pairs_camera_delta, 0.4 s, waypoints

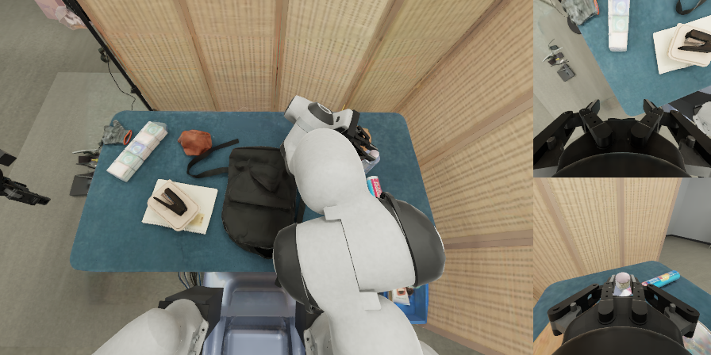R 360 -85 733, 88 42 22, -35 88 -32, 29. L -662 48 601, -1 36 93, 90 41 -14, 85. Camera 835, 1 -36 -93

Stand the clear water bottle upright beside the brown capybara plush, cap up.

R: position x=-2 y=+2 z=+4 rotation rx=-0.1 ry=-0.2 rz=+1.3 grip=-29 | L: position x=+0 y=-1 z=+0 rotation rx=-0.2 ry=+0.4 rz=-0.4
